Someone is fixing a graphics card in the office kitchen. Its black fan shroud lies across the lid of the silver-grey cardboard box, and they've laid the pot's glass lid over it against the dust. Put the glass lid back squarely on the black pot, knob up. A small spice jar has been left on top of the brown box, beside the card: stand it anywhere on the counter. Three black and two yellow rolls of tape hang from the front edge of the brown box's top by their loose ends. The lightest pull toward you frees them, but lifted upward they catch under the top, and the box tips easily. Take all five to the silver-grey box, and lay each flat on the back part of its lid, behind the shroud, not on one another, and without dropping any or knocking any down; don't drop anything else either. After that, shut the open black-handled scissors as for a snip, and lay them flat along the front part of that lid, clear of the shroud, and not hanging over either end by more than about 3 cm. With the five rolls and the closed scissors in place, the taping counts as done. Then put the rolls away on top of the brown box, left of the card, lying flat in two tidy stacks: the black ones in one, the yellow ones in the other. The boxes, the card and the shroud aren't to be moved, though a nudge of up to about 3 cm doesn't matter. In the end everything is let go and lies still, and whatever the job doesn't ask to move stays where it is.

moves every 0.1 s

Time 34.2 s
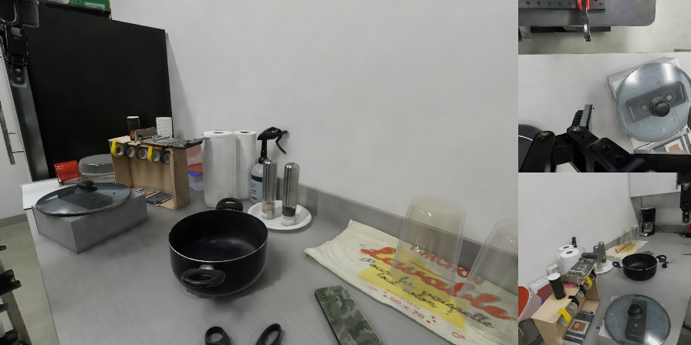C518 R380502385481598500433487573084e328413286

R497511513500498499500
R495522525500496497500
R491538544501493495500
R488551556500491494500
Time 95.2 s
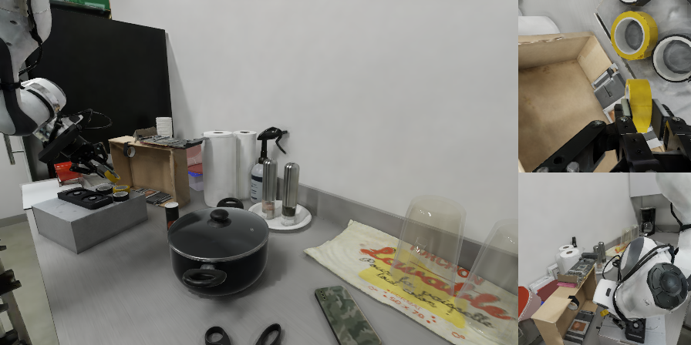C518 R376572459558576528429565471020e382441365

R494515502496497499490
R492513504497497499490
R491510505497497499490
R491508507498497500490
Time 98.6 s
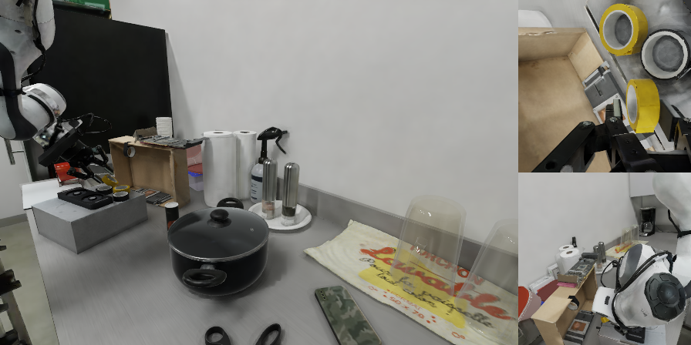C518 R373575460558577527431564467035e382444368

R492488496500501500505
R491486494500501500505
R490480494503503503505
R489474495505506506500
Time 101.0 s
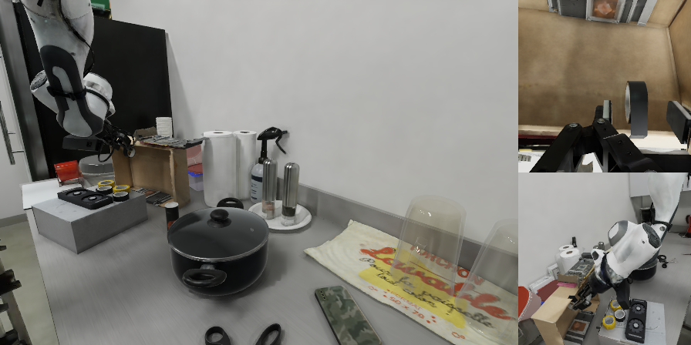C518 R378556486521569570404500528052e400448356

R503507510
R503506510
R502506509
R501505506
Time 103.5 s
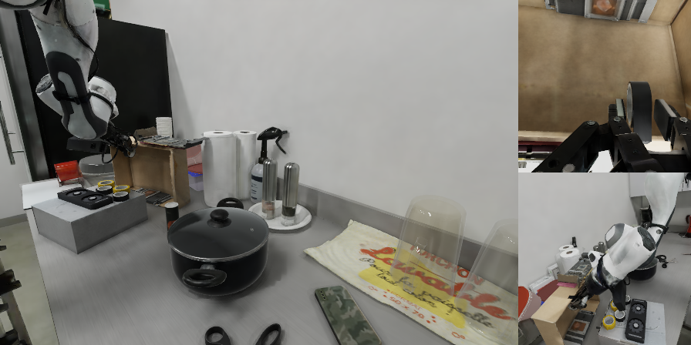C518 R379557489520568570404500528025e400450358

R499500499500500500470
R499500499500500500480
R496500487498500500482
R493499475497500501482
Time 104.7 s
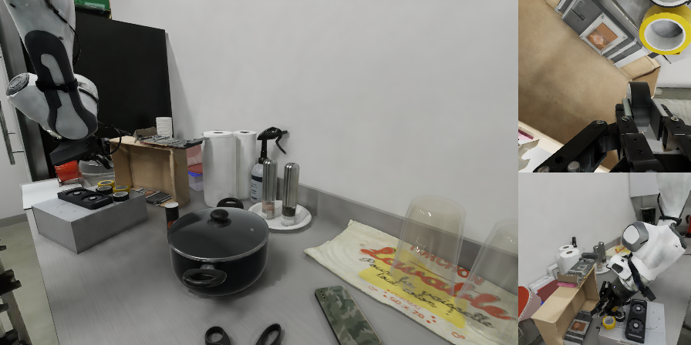C518 R368563467511573567412539473018e394439354

R477511483494456465490
R477511483494456465490
R477510484494456465490
R477510484494457466490
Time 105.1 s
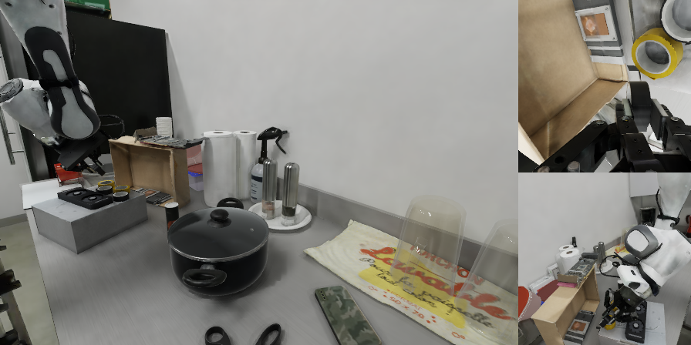C518 R363568461507575566451560437018e387436357

R479510487495463471490e483495508
R482510489496468475490e489499507
R488514492497477483490
R493518494498485488490
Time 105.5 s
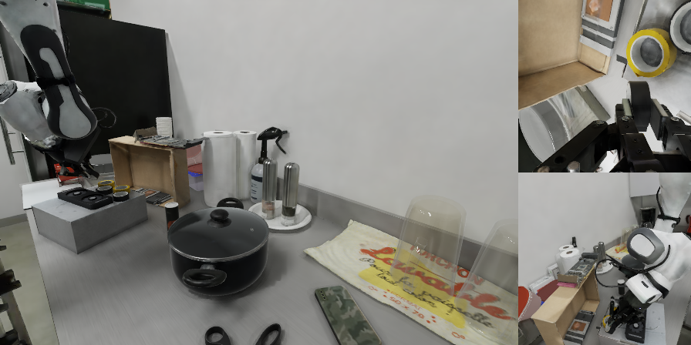C518 R359571457505577564487564424018e384435359

R495519497499491494490
R495520501500495497490e517519506
R493517503501497499490e517518506
R493514505
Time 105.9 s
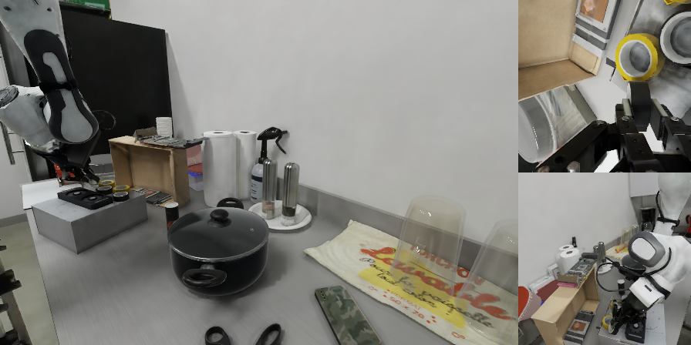C518 R360575455505578563494563423018e385437359

R493510507
R492506508
R491504509
R492504508
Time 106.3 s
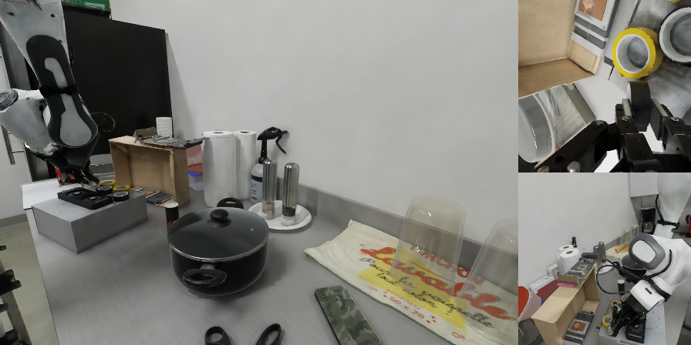C518 R359576456504577564495564423018e387438360

R495504505
R499503503
R501501502
R502500502
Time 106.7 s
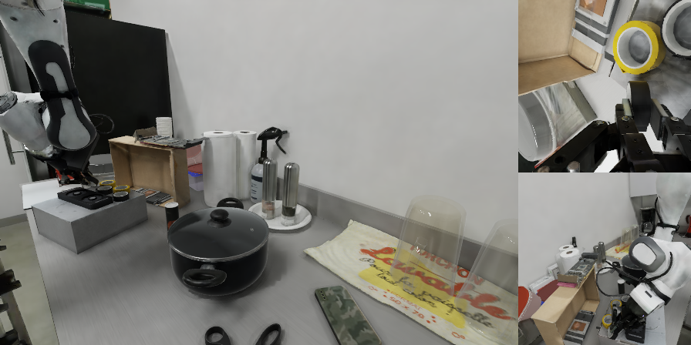C518 R358577457504576565495565424018e388440360

hold
hold
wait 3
R501499499
R502499499
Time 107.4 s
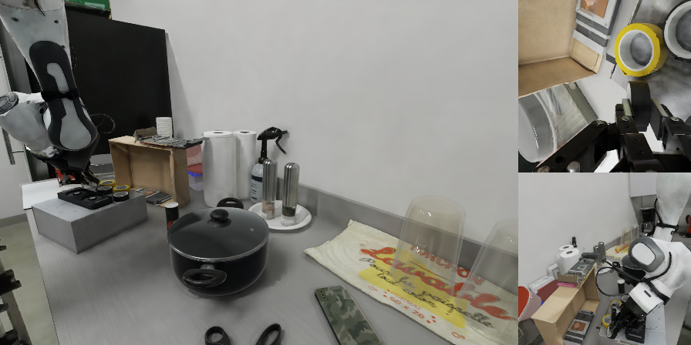C518 R358577457504576565495565424018e388440360

R502499499499500500515
R502499499499500500515
R502499498499500500515e510503495
R502499498499500500507e512504494
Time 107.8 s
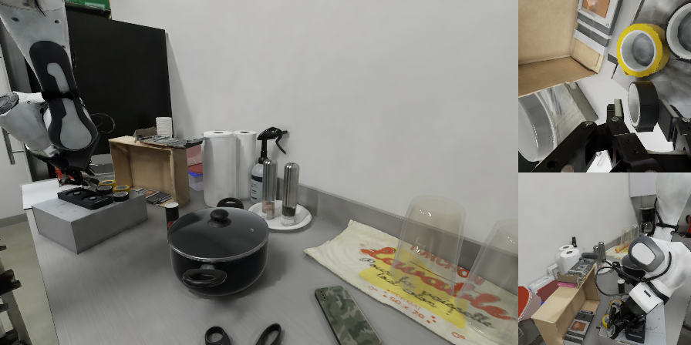C518 R358577457504576565495565424033e388440360

R502496494
R501494490
R499491487499501501507
R497488485499501500508e504489485
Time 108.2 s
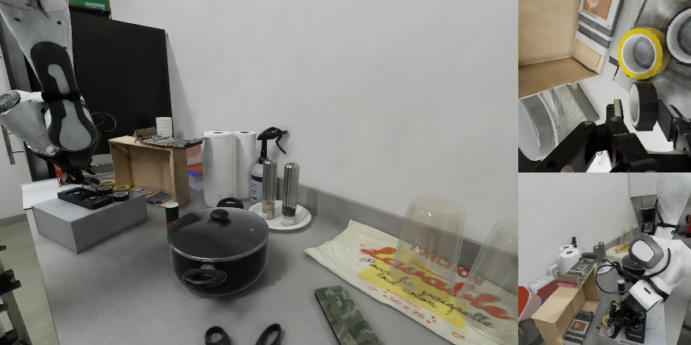C518 R359575457503576565495565424037e392440358

R501481478498504501506e501481479
R506475472498507501500
R528471462496521504500
R548468454494534507500
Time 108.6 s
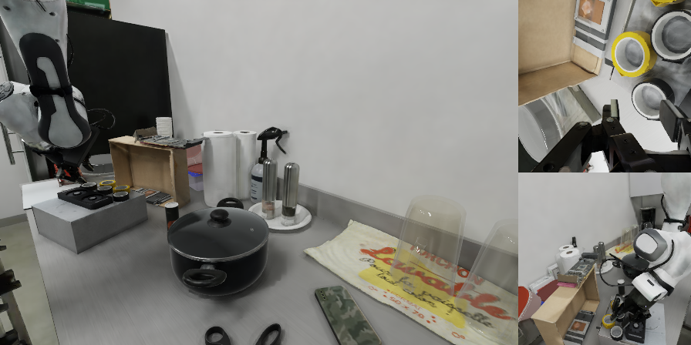C518 R362571452506578563483563424040e393436352

R564466446493546510500
R572464441493553511500
R574466438494556512500
R575469437495558513500
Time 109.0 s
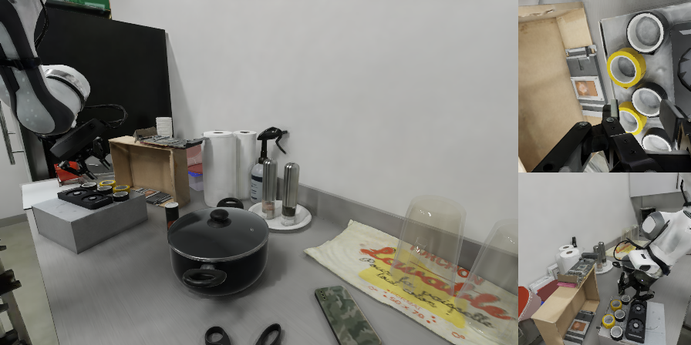C518 R380565441521584550445553435040e389426342

R574474436498560513500
R572478436500560513500
R569484437502560512500
R567488438504560512500
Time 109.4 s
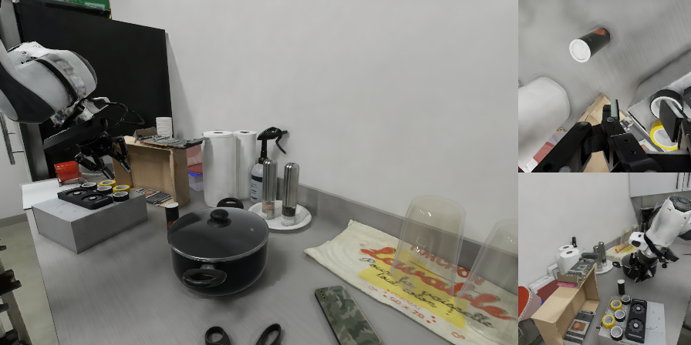C518 R407560423534590528409539486040e381418332

R565491439505561512500
R565493440506561511500
R564494439506561511500
R563495438505561510500
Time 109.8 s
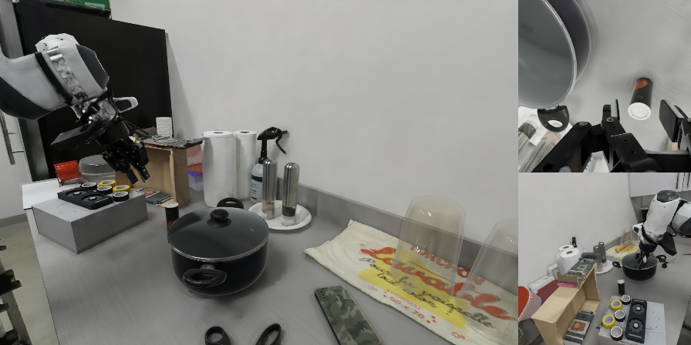C518 R428559406534593512414525544040e381416327

R560497435506561509500
R558497434506560508500
R556498432507560507500
R555498430507560507500
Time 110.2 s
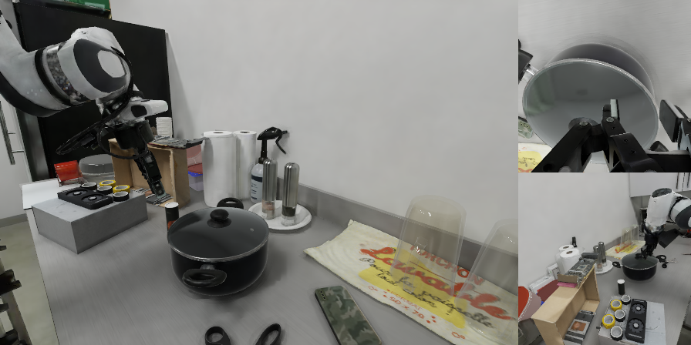C518 R447560386527596500453513587040e383416321

R554499429507560507500
R553500429507560507500
R552501431507560507500e512505489
R551504433508560507500e517508489
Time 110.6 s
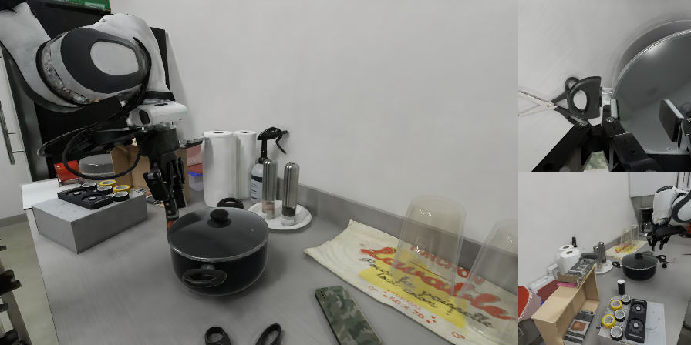C518 R464559363518598494512504599040e386417316

R551506435508559508500
R551507437508559508500
R552513438508560508500
R553519439508560508500
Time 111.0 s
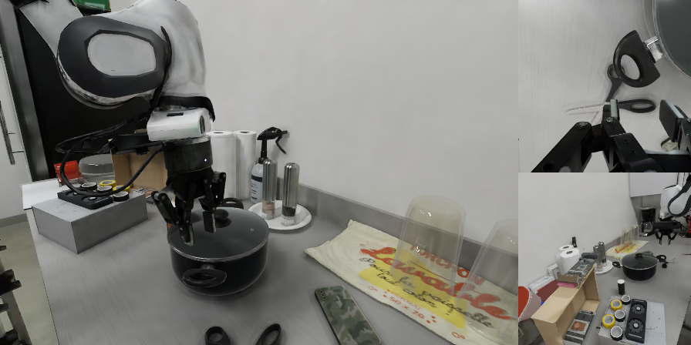C518 R480560342508600495566499575040e393421311

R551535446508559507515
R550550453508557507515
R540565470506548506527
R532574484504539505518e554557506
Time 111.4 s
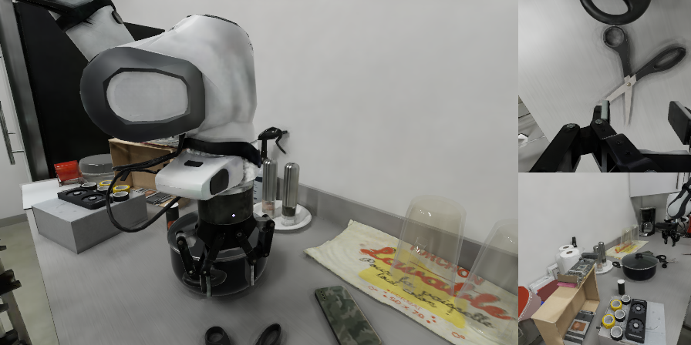C518 R494573325502600499595499531058e405431306

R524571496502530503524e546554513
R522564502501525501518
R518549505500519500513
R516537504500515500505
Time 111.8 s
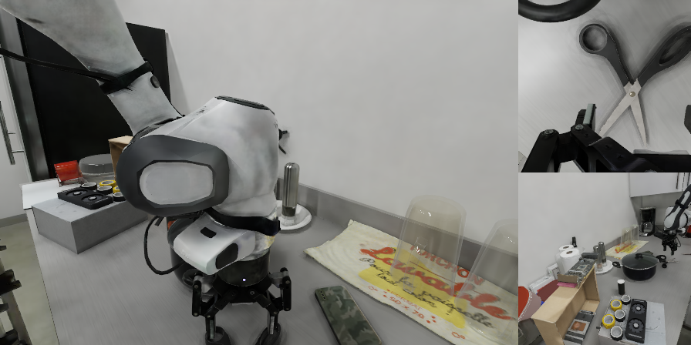C518 R498591324499600500600501508082e416445308

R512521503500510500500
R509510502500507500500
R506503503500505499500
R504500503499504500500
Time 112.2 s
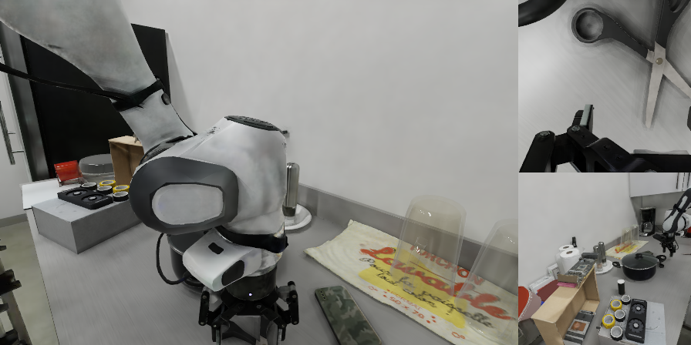C518 R500595324499600501600501503084e419449309

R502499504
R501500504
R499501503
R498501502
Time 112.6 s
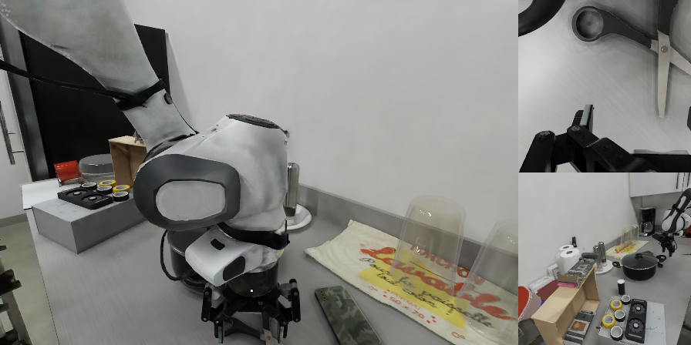C518 R501595325500600500600500501084e419449310

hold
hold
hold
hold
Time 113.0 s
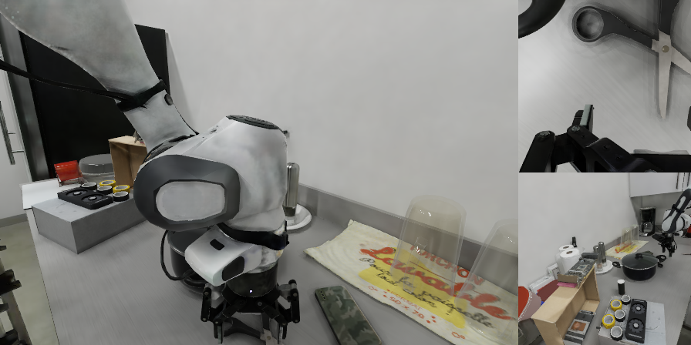C518 R501595325500600500600500500084e419449311

hold
hold
hold
R505502511501488500500
R509504521501477500500
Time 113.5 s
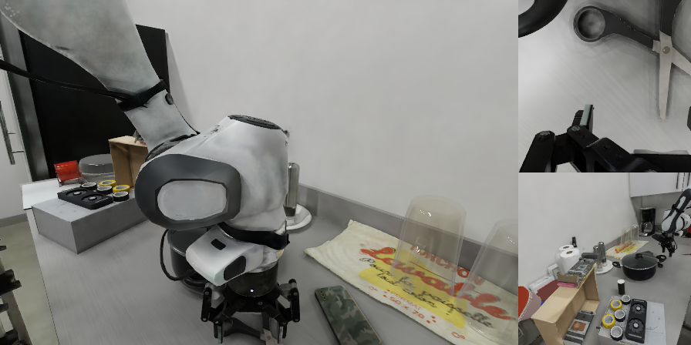C518 R501595326499600500600501505084e419450311

R514507533501465500500
R518509539500458500500
R518511535499460499500
R518511528499465499500
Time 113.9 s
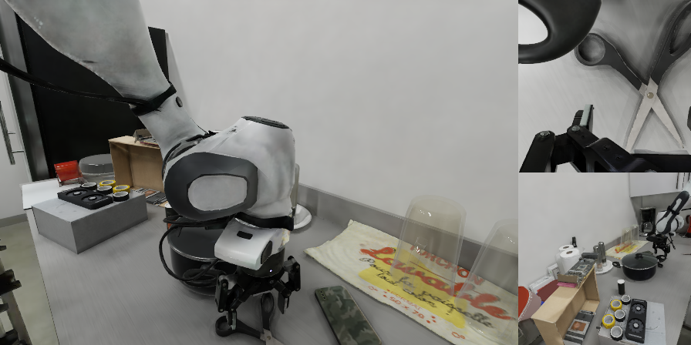C518 R504597337499600501592501540084e421454312

R513513517499475499500
R509514510499483499500
R505515504499490499500
R503515503499493499500
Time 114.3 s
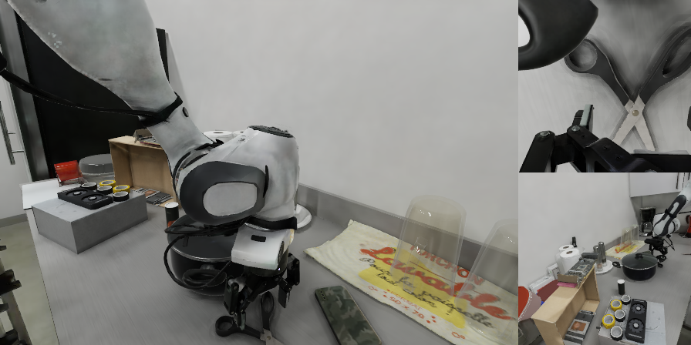C518 R506601341498600500585501553084e423458313

R502515503499495499500
R502515503499496499500
R502515503499496498500
R503515503499496498500
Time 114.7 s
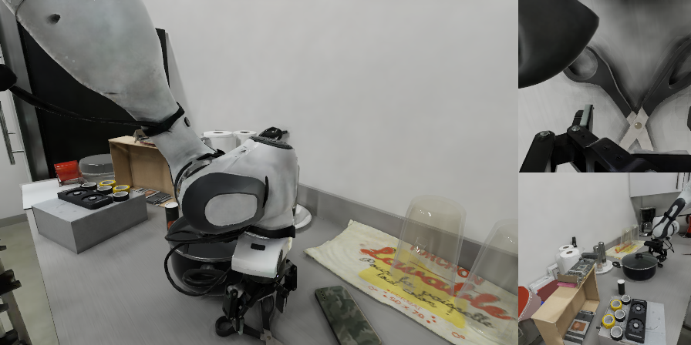C518 R505605342497600500584502554084e424461314

R503515502499497497500
R504515502499497497500
R505511501499497497500
R506507500499497496500
